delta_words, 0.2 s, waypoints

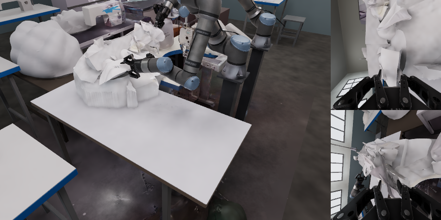R -66 521 1700, -43 63 -65, 19 77 61, 52. L -238 589 1183, -80 31 52, 26 95 -17, 49. Camera 810, 0 61 80, 100 -1 0

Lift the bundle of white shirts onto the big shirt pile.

R right 1 down 3 tipaway 0 close 30 L down 11 near 1 tipaway 1 close 28
